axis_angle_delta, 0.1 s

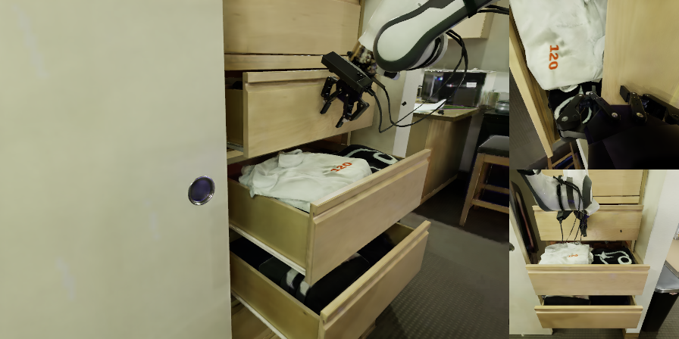R 675 -33 577, 50 -1 -87, 87 2 50, 59. Camera 177 708 737, 70 -63 -35, -67 -75 0

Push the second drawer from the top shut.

position: 6.7 -0.3 0.2; rotation: 0.88 0.02 -0.48 1.0; gripper: 6.0
